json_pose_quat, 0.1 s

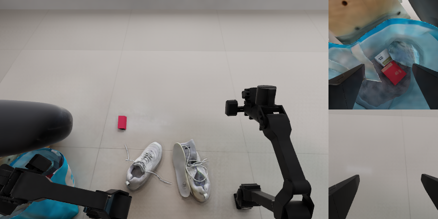R 358 -313 285, 77 0 -64, 0 -100 0, 86. L 75 543 271, 27 62 -74, 89 -45 -5, 65. Camera -87 34 954, 54 -1 -84, -4 -100 -2
{"right": {"position": [0.358, -0.313, 0.285], "rotation": [0.001, 0.906, 0.002, 0.423], "gripper": 0.086}, "left": {"position": [0.075, 0.543, 0.271], "rotation": [0.209, -0.799, -0.479, -0.297], "gripper": 0.065}}

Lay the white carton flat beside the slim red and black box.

{"left": {"position": [0.090, 0.581, 0.224], "rotation": [0.188, -0.805, -0.472, -0.307], "gripper": 0.066}}
